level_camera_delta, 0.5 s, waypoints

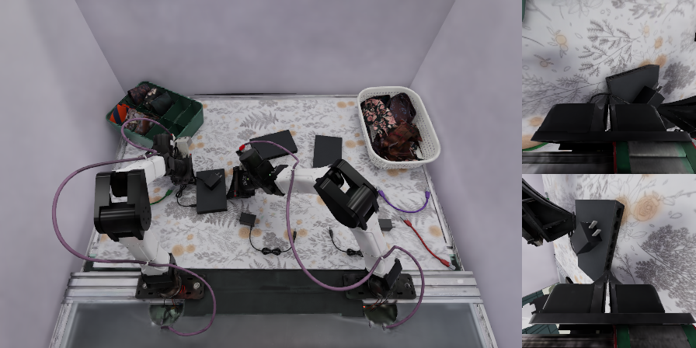R -127 927 481, -71 66 24, 71 66 26, 0. L -253 933 541, 30 85 43, 95 -29 -8, 0. Camera 950, -2 85 52, 100 2 0

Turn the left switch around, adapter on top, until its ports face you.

R490506488503501500500 L504504508498503499500
